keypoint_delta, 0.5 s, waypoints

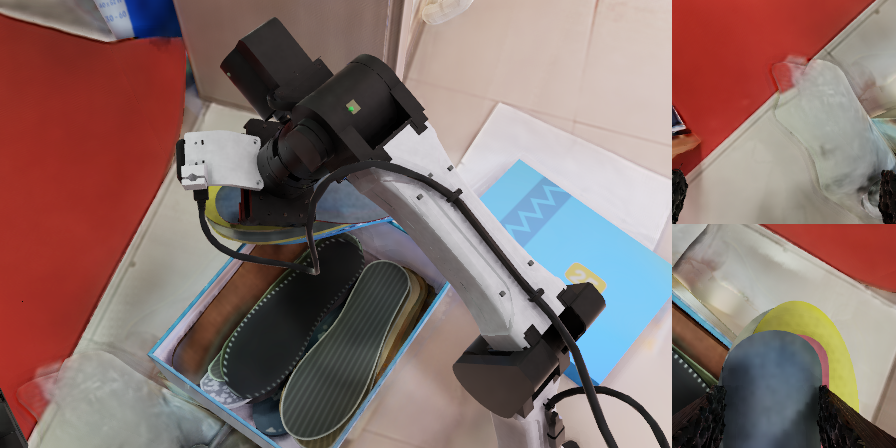R -89 621 358, -46 88 15, -8 -21 97, 47. L -341 617 112, -22 88 41, 88 0 47, 94. Camera 918, 0 88 47, 100 -1 0

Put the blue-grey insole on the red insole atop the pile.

R493519529510508475511504518 L500500500
